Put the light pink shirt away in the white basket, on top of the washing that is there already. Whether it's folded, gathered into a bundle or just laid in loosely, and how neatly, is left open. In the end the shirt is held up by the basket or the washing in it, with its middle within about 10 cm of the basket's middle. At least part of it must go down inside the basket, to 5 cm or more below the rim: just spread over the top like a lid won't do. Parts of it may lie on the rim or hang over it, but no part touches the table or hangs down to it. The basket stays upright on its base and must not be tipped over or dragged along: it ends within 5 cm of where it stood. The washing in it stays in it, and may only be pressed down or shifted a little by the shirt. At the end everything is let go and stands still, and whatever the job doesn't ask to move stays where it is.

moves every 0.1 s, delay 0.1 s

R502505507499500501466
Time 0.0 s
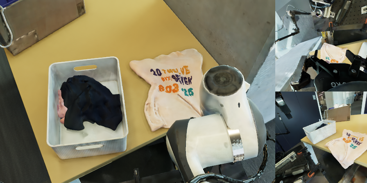C557 R555696345521596519403523489089e548618213

R503511514499500501466
R507521529498500502469
R510529543498499503480
R516540559496499504490
R521547571494499504500
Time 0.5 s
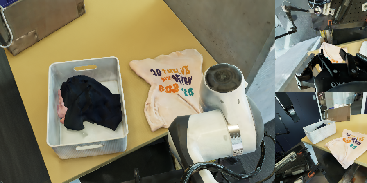C557 R555701350518597518403521489055e548613222

R524552580493499504500
R525556585493498504500
R525558587493498504500
R523558588493498505500
R521558588493498505500
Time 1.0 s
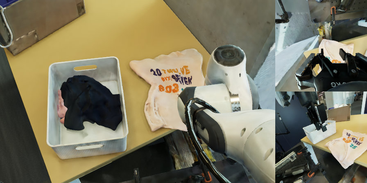C557 R561720374512599512402514487055e549604259

R520557589494498505500
R520557588495498505500
R520558588496498505500
R521560586496498505500
R521562584497498505500
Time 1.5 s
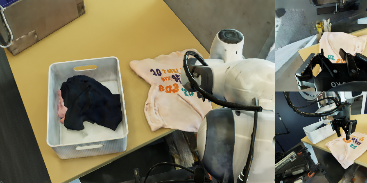C557 R567740401506600504401507485055e549613298

R519564581497498505500
R517566579496498505500
R514561571497498504500
R511556564498498504500
R508545553499499503500
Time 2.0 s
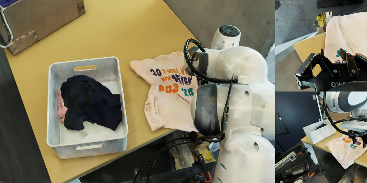C557 R573763426503600501401503484055e552635325

R506536544499499503500
R505524533500499503500
R503515526500499503500
R502506518500499503500
R500500512500499503500
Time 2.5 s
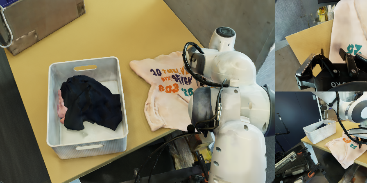C557 R576777437503600500401502483055e554652335

R499497508500499503500
R499496505
R499496504
R499497503
R500497503
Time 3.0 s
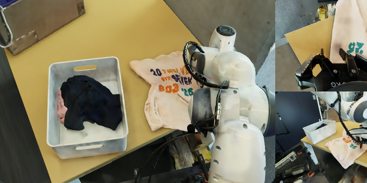C557 R576777439502600500401502483055e555655336

R500499502
hold
hold
hold
hold
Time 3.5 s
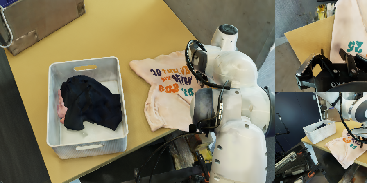C557 R576776440500600500402500482055e556655336

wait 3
R500502500
R500505500
R500506500
R500508500
R500510501
R500509501
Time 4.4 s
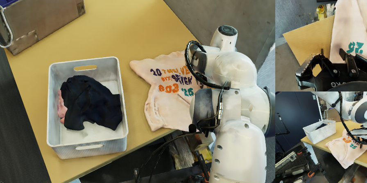C557 R576778439500600499402499482055e556656336

R500509502
R500510503
R500509504
R500510504
R500513504
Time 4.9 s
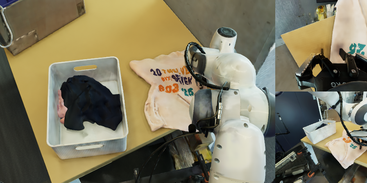C557 R575780439500600498402499482055e556657337

R500514503
R500516503
R500518503
R500518503
R500520503
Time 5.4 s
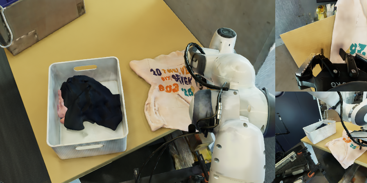C557 R575781439500600498402499482055e556658337

R500500500500500500500
hold
hold
hold
R500502499500500500460
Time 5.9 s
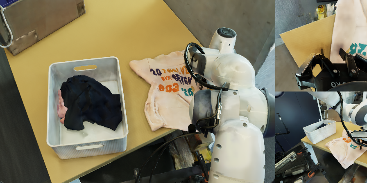C557 R575781439500600498402499482056e556658337

R500501499500500500460
R500502498500500500460
R503503497500500500460
R505504496499500499468
R505505495499501499478
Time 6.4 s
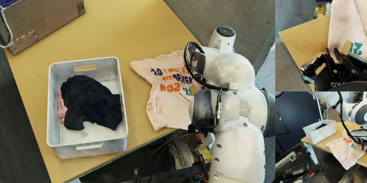C557 R574780440499600499402499482018e556658337

R502505495499500499487
R500505496499500499491
R500504496499500499492
R500504496499500499492
R500504496
R500504496
R500504496
R500504496
R500504496
R500504496
R500504496
R500504496
R500504496
R500504496
R500504496
R500504496
R498496496
R496489495
R491473495
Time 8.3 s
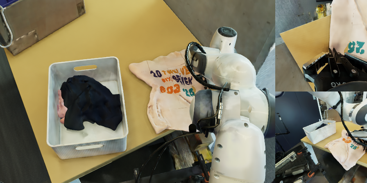C557 R575780440499600499402499482009e556658337

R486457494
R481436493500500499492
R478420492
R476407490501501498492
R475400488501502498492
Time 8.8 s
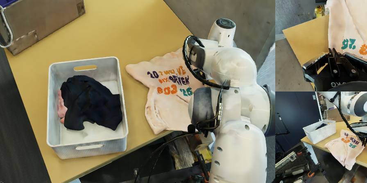C557 R570768440498600498402498480009e554651334

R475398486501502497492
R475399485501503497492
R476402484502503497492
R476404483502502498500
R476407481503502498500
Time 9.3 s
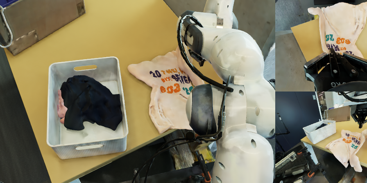C557 R560734439499600500402499480000e550634325

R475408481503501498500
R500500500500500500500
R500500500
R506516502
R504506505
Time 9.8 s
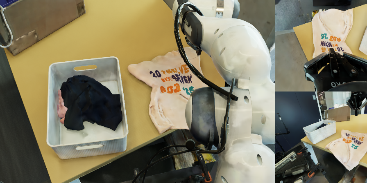C557 R555718436498600500402498479000e548627318

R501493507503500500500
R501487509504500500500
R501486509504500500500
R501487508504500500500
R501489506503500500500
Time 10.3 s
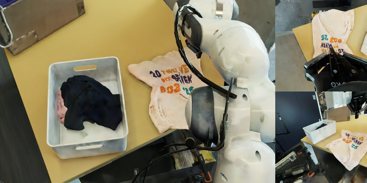C557 R555721436498600499402498479000e548628320

R501493503
R500496500
hold
hold
R500501498
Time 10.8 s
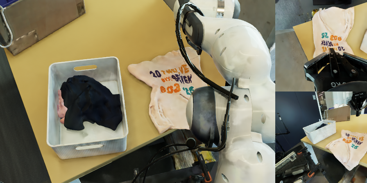C557 R555718438498600502402498479000e549628319

R501501498
R501501498
R504508500500499499540
R508515501500499499540
R514528504500498499540
R520539508500497499540
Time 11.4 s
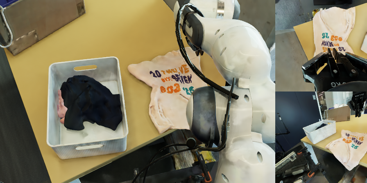C557 R556719438499600502402499478017e549628320

R526555512500497499533
R530566516501496499524
R532574518501496499514
R531576518500496499505
R529576519500496500500
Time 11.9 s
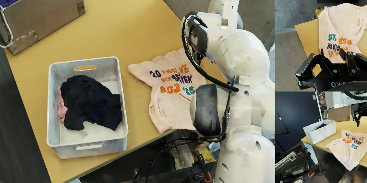C557 R566739440500600502403500475055e552635325

R526575521500496500500
R522568522501497500500
R518562522
R513551520
R509542518
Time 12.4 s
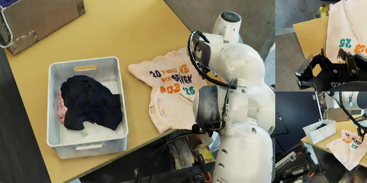C557 R575764443500600502404500472055e557649333

R506530516
R504521514
R502513512
R501508510
R501506509
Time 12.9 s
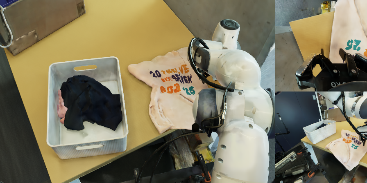C557 R577773445500600502404501471055e558657336

R501505508
R501506507
R501506506
R501506505
R500505503
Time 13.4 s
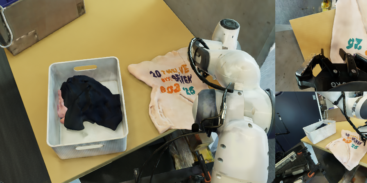C557 R577774446500600503404501471055e558658337

R500503502
hold
R499498499
R499497498
R499497497
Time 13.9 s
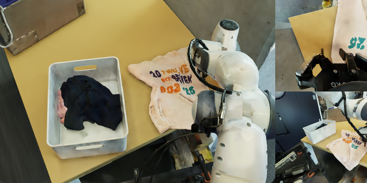C557 R577775448500600503404501471055e558661338

R499498497
R499499497
R499499498
R499499498
R499499498
R499499498
R499499498
R499499498
R499499498
R499499498
R499499498
R499499498
R499500496
R499502494499500500500
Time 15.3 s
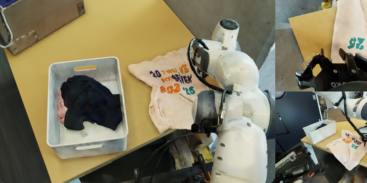C557 R577775447500600503404501471055e558661338

R499503494
R499505493499500500500
R500506493
R500505493499500500500
R500506495
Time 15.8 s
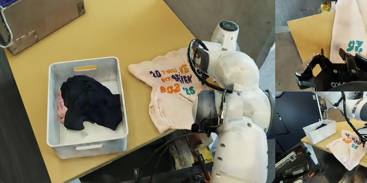C557 R577776444500600500404500471055e558660337

R500507497
R501507499
R501508500
R501510502
R502510504
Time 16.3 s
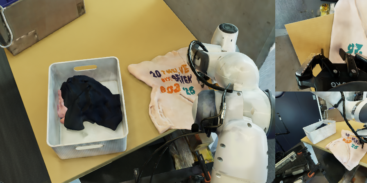C557 R577778442499600498404499471055e558660337

R502512505
R502513507
R502514508
R502516508
R502518509
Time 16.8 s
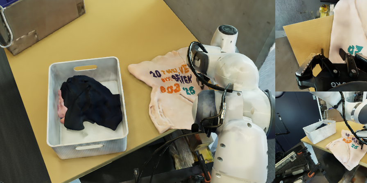C557 R576780441499600498404499471055e558660337

R502518509
R503518509
R503520509
R503522509
R500500500500500500500
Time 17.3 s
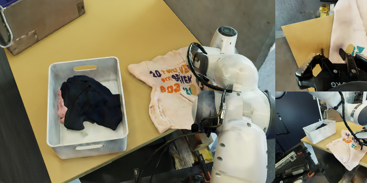C557 R576781441499600498404499471055e558660338

hold
hold
hold
R500502499500500500460
R500502499500500500460
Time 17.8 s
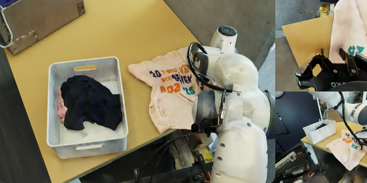C557 R576781441499600498404499471053e558660337

R500502499500500500460
R503503499500500500460
R504504499500500500468
R503504499500500500478
R502505499500500500488
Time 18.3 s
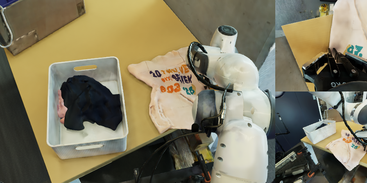C557 R576780441499600498404498471011e558660337

R500505500500500499491
R499504500500500499492
R499504500500500499492
R499504500
R499504500
R500504501
R499504501
R500504501
R500504501
R500504501
R500504501
R500504501
R500504501
R500504501
R500504501
R499501500
R498498500
R496492500
R494486499
R492476498
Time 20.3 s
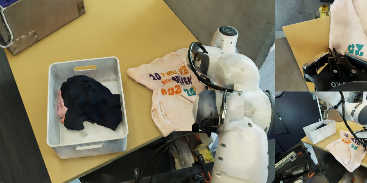C557 R576780441499600498404498471009e558659337

R489467498
R488455497
R486446496501501499492
R485438494
R484434492
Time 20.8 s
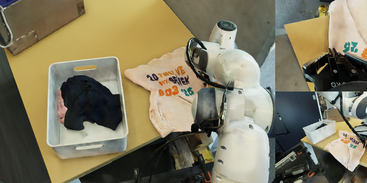C557 R573772441499600499405498469009e557653335

R483431491501502499492
R484431491501503498492
R484432490501503498492
R485433490501503498492
R486433490501503498492
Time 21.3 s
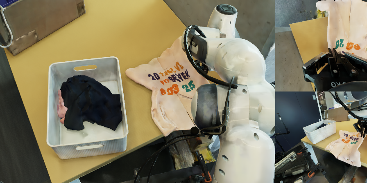C557 R566751439498600500405498468009e554640329

R486434491501503498492
R487434491501503497492
R487433492501503497492
R488437493501503497492
R489440493501503497492
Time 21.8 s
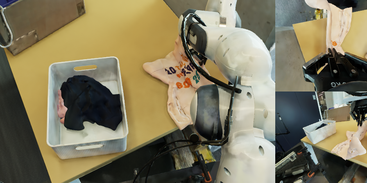C557 R560731437498600501405499468009e551631322

R492449494501503497492
R494457495501503497492
R498469497501503497492
R500479499501503497492
R502485500500503497492
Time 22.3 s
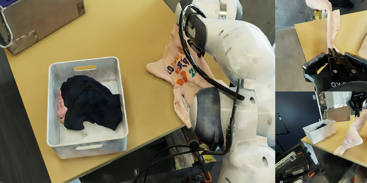C557 R556718435498600502405499468009e550626317

R503488500500503497492
R503487500500503497492
R503487501501504498492
R501487501501503498492
R500489501
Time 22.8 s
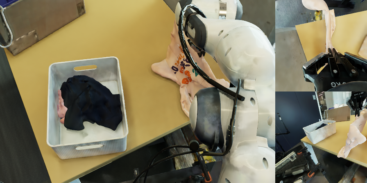C557 R557717435500600502405500470009e549625316

R500493501
R500497502
R501500502
R501502502
R499496501
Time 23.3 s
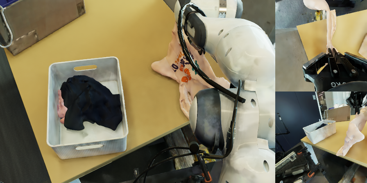C557 R557714435501600502404501471009e549624315

R497490500
R492478497501499500492
R488468495502499501492
R483455491503499501492
R480447488503499501492
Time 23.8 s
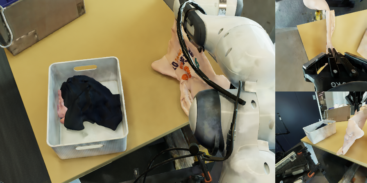C557 R555709435501600503404502470009e549622313

R477438486504499501492
R475434485504498501492
R474432484504498501492
R474432484504498501492
R474433485504498501492
